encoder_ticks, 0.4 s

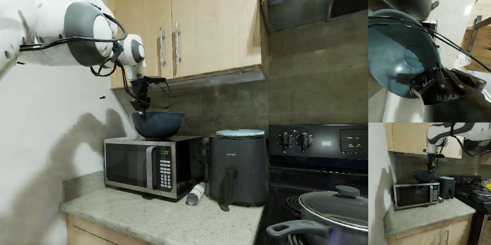R joints 12 32 9 -54 -8 98 -70, 725 206 396, 20 0 -98, -98 0 -20, 6. Camera 6 -291 366, 92 38 0, 38 -92 -3
2180,2407,2147,1431,1960,3159,1251,6

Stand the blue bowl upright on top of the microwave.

2186,2422,2140,1427,1942,3191,1270,0
